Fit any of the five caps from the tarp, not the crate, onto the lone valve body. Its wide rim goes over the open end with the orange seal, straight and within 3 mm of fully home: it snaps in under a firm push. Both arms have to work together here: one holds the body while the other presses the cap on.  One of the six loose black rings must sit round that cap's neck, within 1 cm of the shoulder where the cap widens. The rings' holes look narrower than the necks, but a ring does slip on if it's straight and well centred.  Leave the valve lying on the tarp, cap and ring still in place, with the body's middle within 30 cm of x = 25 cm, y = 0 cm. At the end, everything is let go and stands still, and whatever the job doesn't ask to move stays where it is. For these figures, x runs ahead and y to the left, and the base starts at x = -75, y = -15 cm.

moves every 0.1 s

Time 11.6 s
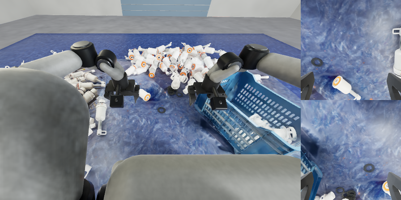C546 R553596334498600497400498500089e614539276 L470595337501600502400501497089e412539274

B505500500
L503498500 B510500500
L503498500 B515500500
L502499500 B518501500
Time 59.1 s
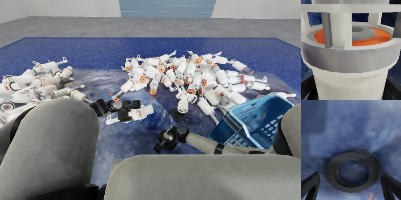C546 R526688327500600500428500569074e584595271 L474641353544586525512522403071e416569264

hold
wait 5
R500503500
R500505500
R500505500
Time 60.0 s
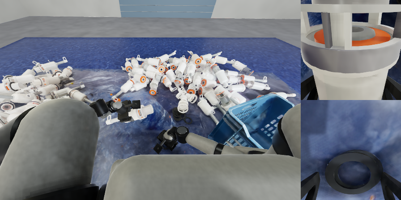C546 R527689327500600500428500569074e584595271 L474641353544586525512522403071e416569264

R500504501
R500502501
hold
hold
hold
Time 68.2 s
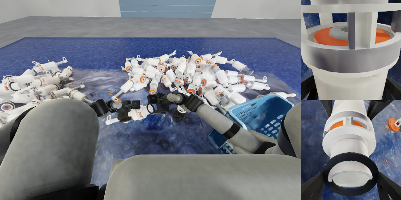C546 R500626353430570513482465592063e590590274 L473641353544586525512522403071e416569264

R502507502497495515490
R501506501496495516490
R500505499496495516490
R499503499496495515490
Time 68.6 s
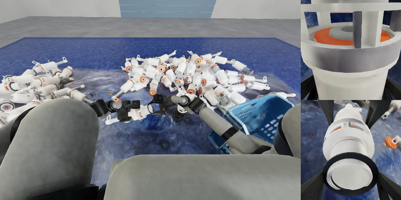C546 R500627354415553505483465592063e588593273 L473641353543586526512523403071e416569264

R497502498496495514490
R495502498497497509490
R494502497499498504490
R493501497
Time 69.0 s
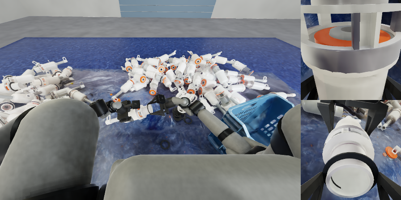C546 R499627354410544501484466593063e585595273 L473642353543586526512523403071e416569264

R496501497
R497500498
R498500497
R498500497
R498501498
R498501497
R498500498
R499501498
R499501498
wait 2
R495503499
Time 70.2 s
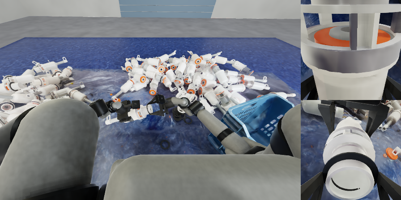C546 R498627353410544500484466593063e584595274 L473641353543586526512523403071e416569264

R490506499
R487507500
R487506501
R490505501
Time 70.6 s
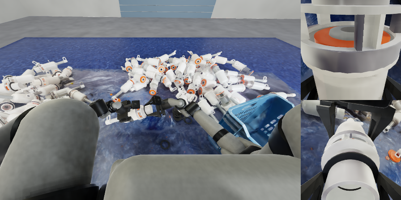C546 R493630353410544499483466593063e581596274 L473642353543587525512522403071e416569264

R491505501
R493504501
R494503501
R497501501
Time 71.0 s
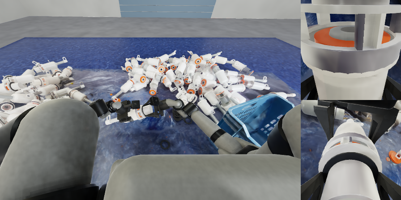C546 R491631353410544499483466593063e579596275 L473642353543587525512522403071e416568264

R498501501
R500500501
R502499501
R502500501500501501516
R502500501500501501516
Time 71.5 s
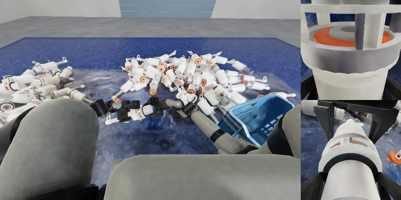C546 R491630353410544499483466593070e579596275 L473642353543587525512522403071e416569264

R501500502500501501512
R502501502
R503501502
R503501502
R501501502
R509496502
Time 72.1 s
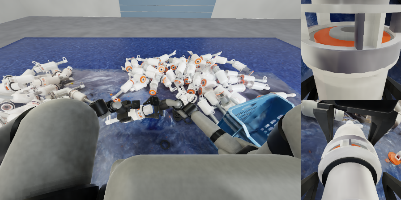C546 R491630353409542500484466593077e580596274 L473642353543586525512522403071e416569264

R518492501
R529489502
R531491500
R527493499
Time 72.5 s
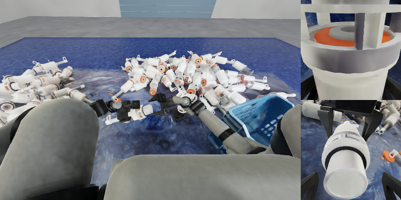C546 R500624354409541501485465592077e586594273 L473641353543586525512522403071e416569264

R522495499
R518496499
R515497499
R512498499
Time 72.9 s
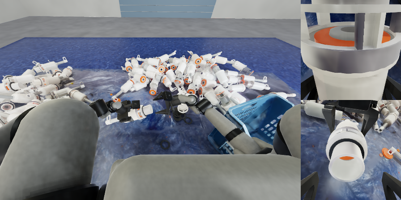C546 R506621354409542501485465592077e590593271 L473641353543586525512522403071e416569264

R511499499
R509500499
R509500499
R508499499
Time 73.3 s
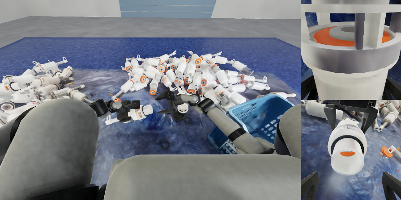C546 R509621354409542501485465593077e591592271 L473641353543586525512522403071e416569264

R509498499
R506499499
R504501499
R502502499
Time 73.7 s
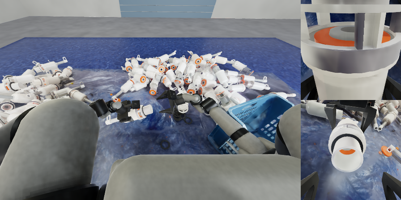C546 R510620354409542501485465593077e592592270 L473641353543586525512522403071e416569264

R502502499
R502502499
R502502499
R502501500
hold
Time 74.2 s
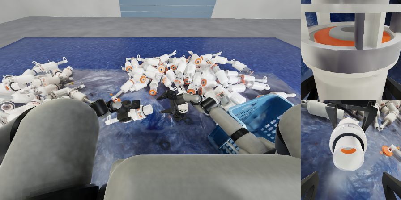C546 R511620353409542500484466593077e592592270 L473641353543586525512522403071e416569264

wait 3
L499516498501500508490
L499531497502500516490
L503525496501500511490
L501522501502499510490
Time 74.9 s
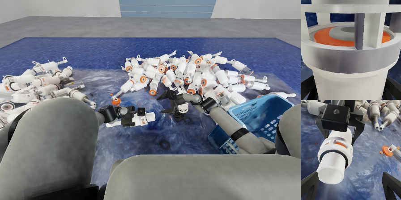C546 R511620353409542500484466593077e592592270 L475650350531592525507525403071e419573265

L492528505504498517490
L498524500502498512490
L504524499501499508490
L496528504503499512490
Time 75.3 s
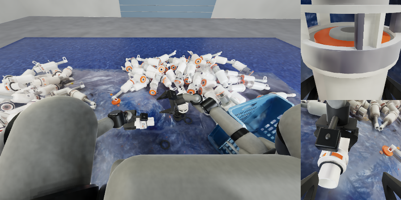C546 R511620353409542500484466593077e592592270 L473660350514595529503528404071e424578267

L497535502502499510490
L502534500501500503490
L499528503
L497523502
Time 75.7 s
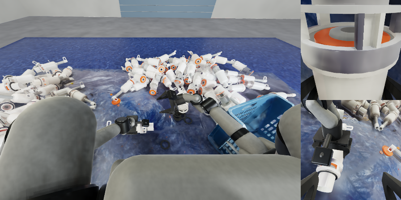C546 R511620353409542500484466593077e592592270 L473673349509595529501529404071e430584268

L498519502
L499517503
L498514503
L498512503
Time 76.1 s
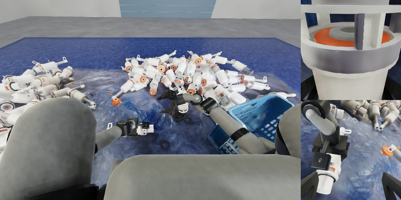C546 R511620353409542500484466593077e592592270 L474678349509595529501529404071e432587268

L497510503
L497510502
L497508502
L498507502
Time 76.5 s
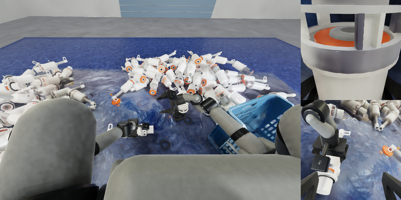C546 R511620353409542500484466593077e592592270 L474681349509595529501529404071e434588268

L497505502
L497504502
L496504502
L497503502
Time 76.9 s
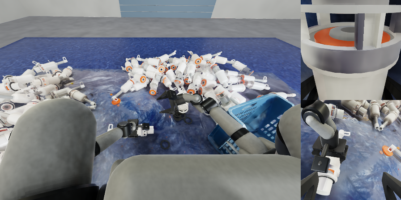C546 R511620353409542500484466593077e592592270 L474682349509595529501529404071e435588268

L497503502500499501520
L496503501500499501520
L496503501500499501519
L495503501
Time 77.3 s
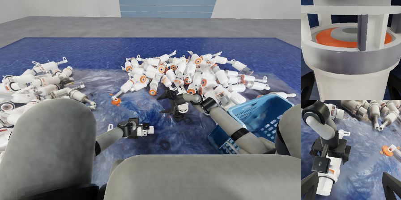C546 R511620353409542500484466593077e592592270 L474682350509595530502530404089e435589269

L496503500
L498502500
hold
L499490497
L498479493
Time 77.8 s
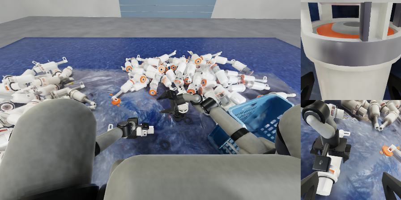C546 R511620353409542500484466593077e592592270 L473680350507595531502531405089e433588268

L498472490
L499474487
L505473487
L514470487
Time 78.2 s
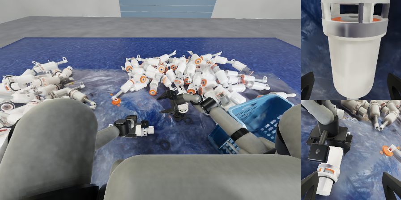C546 R511620353409542500484466593077e592592270 L473669346507595531502531405089e427582266

L525468486
L530467487
L518480493
L506492499
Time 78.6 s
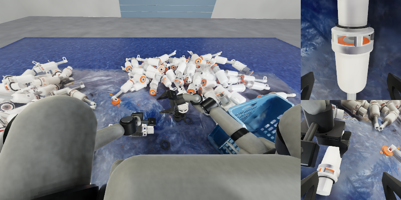C546 R511620353409542500484466593077e592592270 L483658343509595531502531405089e426580267

L498501499
L498502498
L498502498
L498502498
L499501498
hold
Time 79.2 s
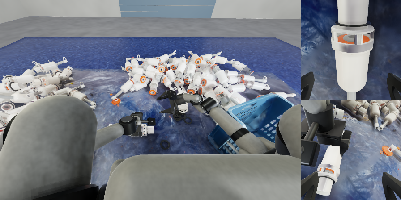C546 R511620353409542500484466593077e592592270 L482658343508595530502530405089e426580267

hold
hold
hold
hold
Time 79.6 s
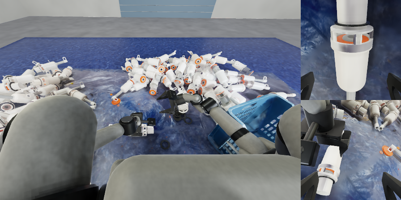C546 R511620353409542500484466593077e592592270 L482658342508595530502530405089e426579267

hold
hold
hold
hold
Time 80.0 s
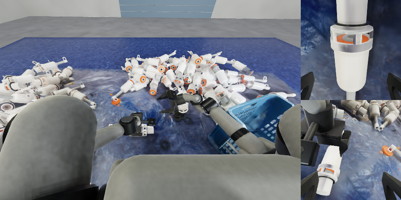C546 R511620353409542500484466593077e592592270 L482658342508595530502530405089e426579267

hold
hold
hold
hold
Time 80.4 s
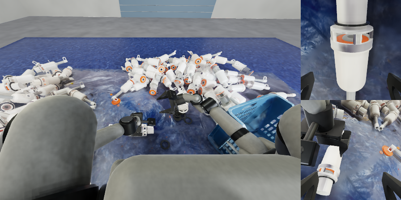C546 R511620353409542500484466593077e592592270 L482658342508595530502530405089e426579267

done
